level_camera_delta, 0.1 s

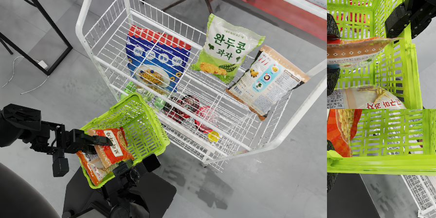R -123 881 21, 1 97 24, 52 20 -83, 7. L -226 861 91, 67 74 -5, -70 61 -38, 40. Camera 749, 0 96 28, 100 0 0

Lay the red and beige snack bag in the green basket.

R500500500500500500493 L503505501500500500494
